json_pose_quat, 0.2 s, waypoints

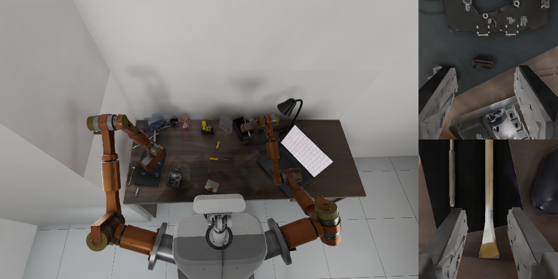R 680 -262 125, 37 6 -93, 17 -98 1, 22. L 458 350 87, -2 2 -100, 76 -65 -3, 31. Camera -98 27 1446, 47 -1 -88, -4 -100 -1
{"right": {"position": [0.680, -0.262, 0.125], "rotation": [0.014, -0.977, -0.086, -0.193], "gripper": 0.022}, "left": {"position": [0.458, 0.350, 0.087], "rotation": [0.012, -0.908, -0.419, 0.007], "gripper": 0.031}}

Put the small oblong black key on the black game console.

{"right": {"position": [0.679, -0.264, 0.118], "rotation": [0.014, -0.978, -0.085, -0.188]}, "left": {"position": [0.458, 0.350, 0.097], "rotation": [0.015, -0.907, -0.421, 0.010]}}
